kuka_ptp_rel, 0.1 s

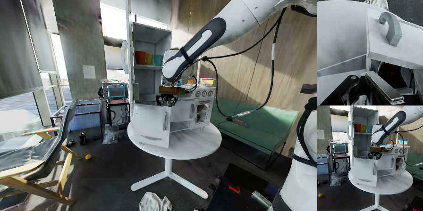R joints 5 -1 -9 -126 -10 138 42, 578 -57 -119, 19 -12 -97, 65 76 3, 44. Camera 134 409 88, 71 -65 -28, -67 -74 3

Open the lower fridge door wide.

PTP_REL {A1 0.65, A2 -1.37, A3 0.31, A4 -1.70, A5 1.52, A6 0.66, A7 -0.99}
GRIP(45.0)
